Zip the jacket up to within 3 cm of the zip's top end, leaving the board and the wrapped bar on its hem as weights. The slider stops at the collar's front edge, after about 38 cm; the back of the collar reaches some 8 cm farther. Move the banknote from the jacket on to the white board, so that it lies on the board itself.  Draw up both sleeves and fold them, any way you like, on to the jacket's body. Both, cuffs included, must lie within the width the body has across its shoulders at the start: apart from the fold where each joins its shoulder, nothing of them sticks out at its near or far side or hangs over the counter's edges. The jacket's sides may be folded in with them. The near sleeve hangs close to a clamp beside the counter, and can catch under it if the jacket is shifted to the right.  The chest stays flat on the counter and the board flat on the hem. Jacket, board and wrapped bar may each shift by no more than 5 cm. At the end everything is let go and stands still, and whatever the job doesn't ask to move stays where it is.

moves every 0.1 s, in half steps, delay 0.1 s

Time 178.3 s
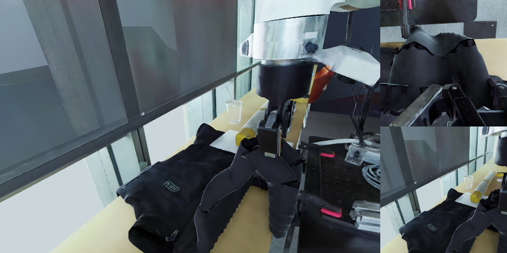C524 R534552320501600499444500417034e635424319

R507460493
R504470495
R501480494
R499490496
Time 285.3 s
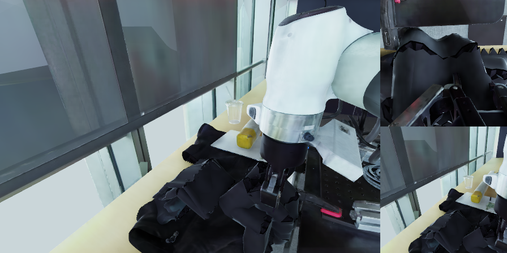C524 R536583322497600503445500417032e614431319

R494470502
R497460502497500495490
R502452503496500493490
R503444505496500493490
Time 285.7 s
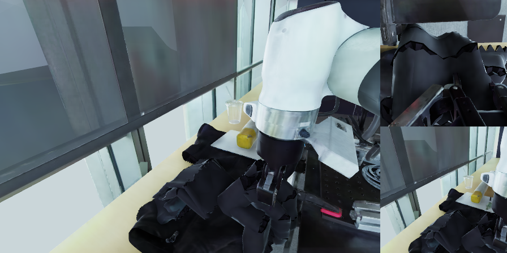C524 R534581322497600502445500416032e614431319

R506442506496500493490
R506442506497500495490
R508442504496500493490
R508444504496500493490
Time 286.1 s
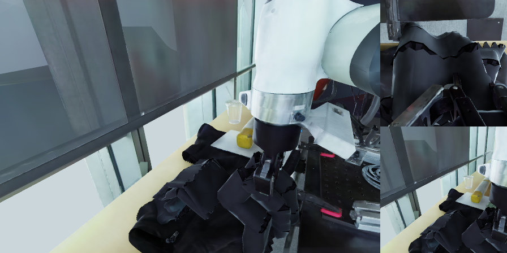C524 R533575323499600501445500416032e618429320

R506444506496500493490
R504444507496500493490
R504446507494500492490
R504446507494502492490
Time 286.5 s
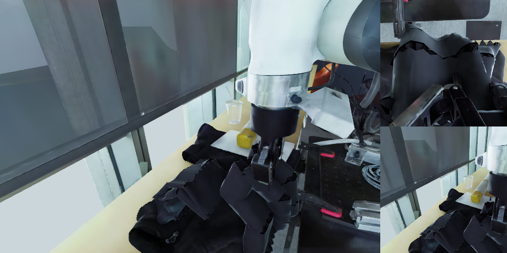C524 R533569323502600499445500416032e622428320

R506458506496502493490
R508470504
R509482503
R511488502
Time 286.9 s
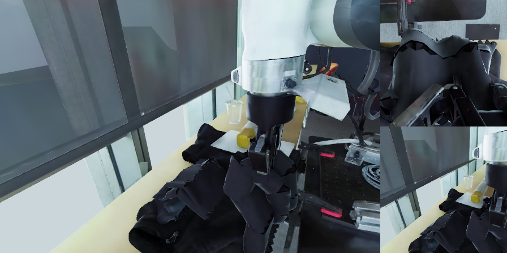C524 R532564323504600497445500416032e624427321

R509490503
R507492503
R504494502
hold
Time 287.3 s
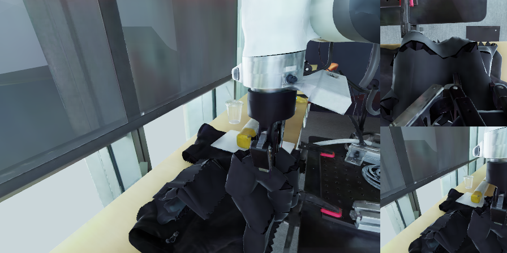C524 R533563324505600497445500416032e625426321

hold
hold
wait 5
R493492507497500495490
R484482513493500490490
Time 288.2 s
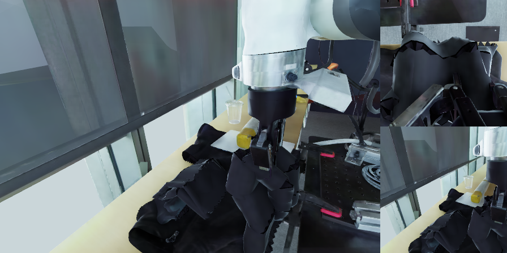C524 R534563324506600496445500417032e625426321

R474472519490500485490
R462466525489500483490
R452470529488498482490
R446478531488498482490
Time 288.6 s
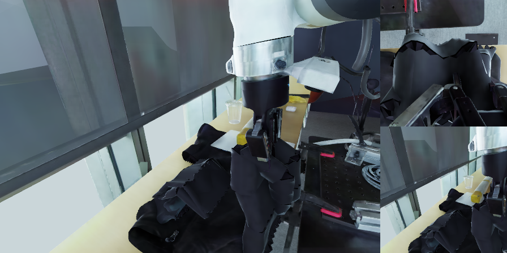C524 R533558325512599492444500417032e624427322

R443486533489498481490
R439492535489498481490
R439498538489498481490
R437500539489498481490
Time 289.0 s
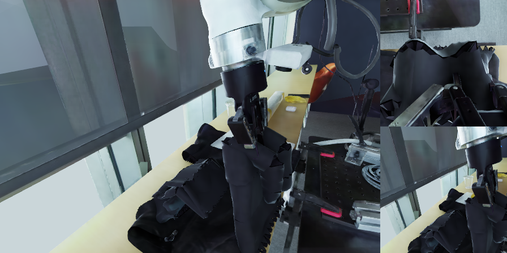C524 R528553329520597486444499417032e618429323

R438504541491498482490
R438506541491496482490
R437512539492496484490
R437516539492496484490
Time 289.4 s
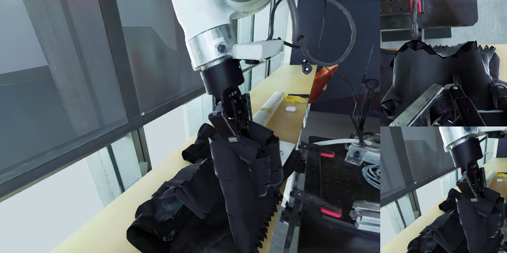C524 R522552333529594480444499417032e608435326

R442520539493496486490
R447522535494496487490
R453522534496496491490
R463520527497498492490
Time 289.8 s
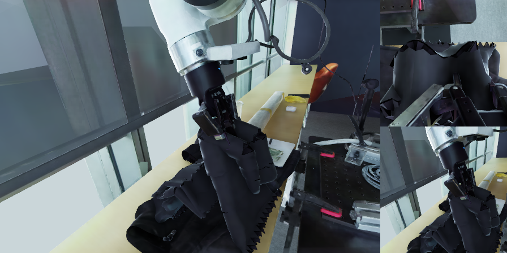C524 R517552336533591476444499417032e601440328

R468518524500498493490
R471516522500498493490
R471516522500498493490
R471518524498498494490
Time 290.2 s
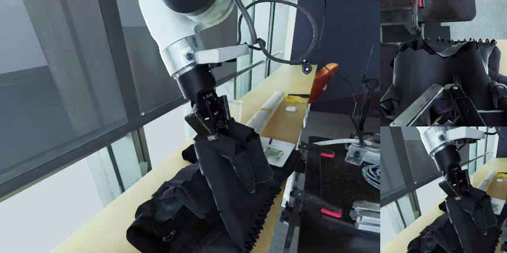C524 R514553338535590475444499417032e597443329

R471520524498498494490
R477520523498498494490
R481518518
R483516514
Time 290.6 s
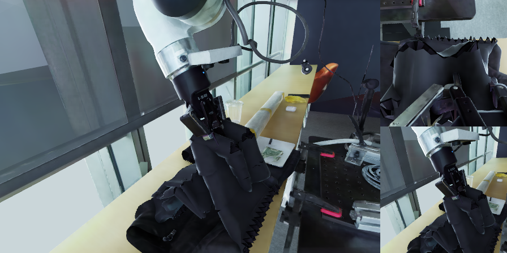C524 R512554340537589473444499417032e594446330

R486514512
R488512511
R491512511
R494510509
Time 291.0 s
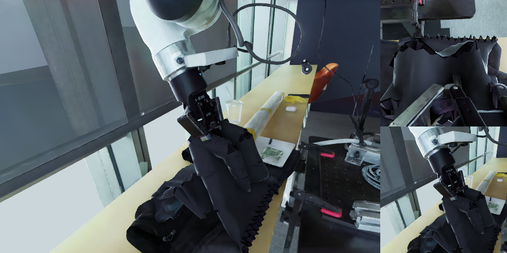C524 R511555340538589473444499417032e592448331

R497506507
hold
hold
R503496498
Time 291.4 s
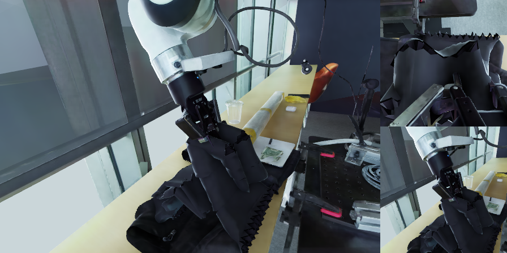C524 R510556341539588473445499417032e591450331

R503498498
R504498499
R504498499
R504498499
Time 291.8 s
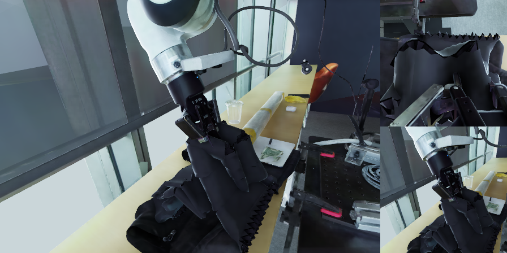C524 R510556341539588474445499417032e591450331

R504498499
R506498501
R504498502
R498500508
R492502513501500497490
R486504519
R478506522
R473510525499500496490
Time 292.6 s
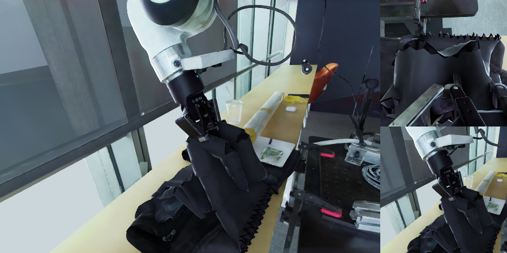C524 R510555342539588474445500416032e590451331

R472514526
R473516525
R473516525498500497490
R474514522
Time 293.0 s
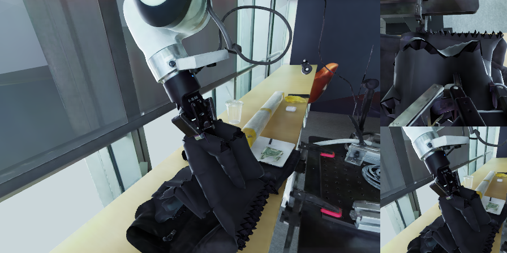C524 R508556344540588474445500416031e588453332

R474514522497500495490
R478512517
R480512513
R484512508
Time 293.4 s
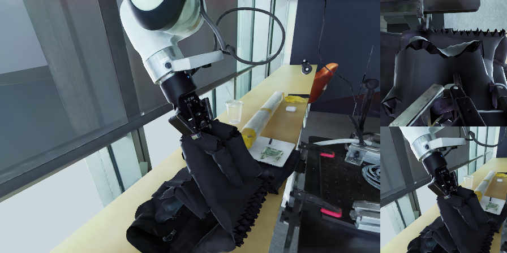C524 R506556346542587473445500416031e586456333

R487510506
R489510505
R489508505
R491508504
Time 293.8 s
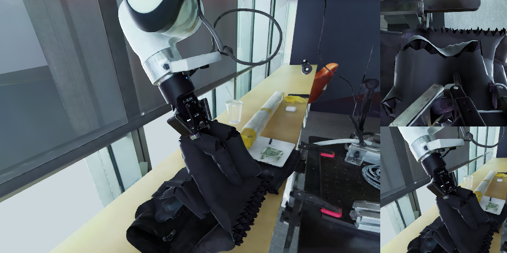C524 R505557347542587473445501416031e585458334

R492508503
R494504499
R496502498
R498498497
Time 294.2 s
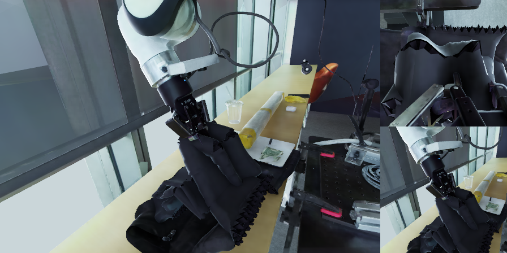C524 R504558348542586473445500416031e584460334

R501496497
R501496497
hold
hold
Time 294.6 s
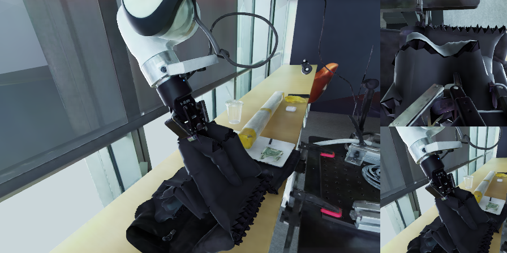C524 R504558347542586472445500416031e584460335

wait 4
R498500504
R494504509
R491506511501502502490
R486510514
R487510513
R484514513
R482518512503500501490
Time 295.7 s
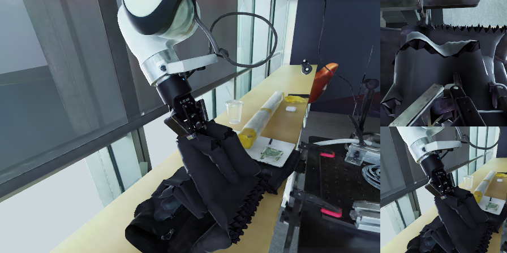C524 R503557349541587472445499417031e583461335

R482518509
R482518512
R480518513
R483516514
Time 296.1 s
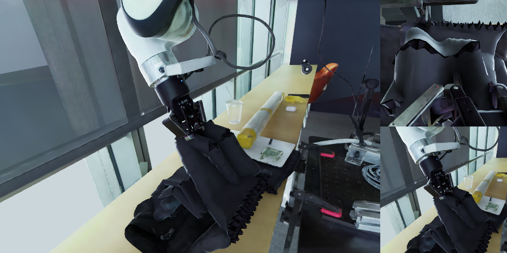C524 R502559350541587472445499417031e582463336

R486514512
R489512509
R492510506
R493508504
